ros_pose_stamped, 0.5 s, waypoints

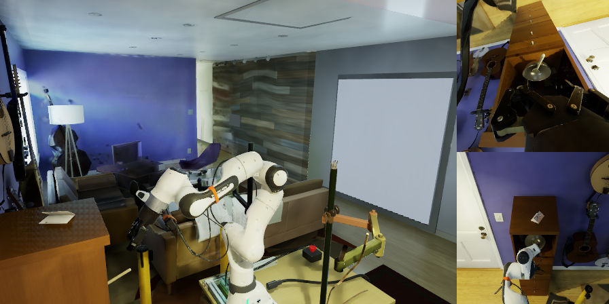R 480 -38 465, 61 -4 -79, 13 99 5, 87. Camera 604 1044 1071, -44 -87 -23, -89 46 0
pose: {position: {x: 0.4803, y: -0.0379, z: 0.4651}, orientation: {x: 0.070, y: 0.944, z: 0.002, w: 0.322}}
gripper: {position: 0.0867}

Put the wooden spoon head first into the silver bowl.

pose: {position: {x: 0.4825, y: -0.0414, z: 0.4624}, orientation: {x: 0.076, y: 0.942, z: -0.013, w: 0.327}}
gripper: {position: 0.0868}
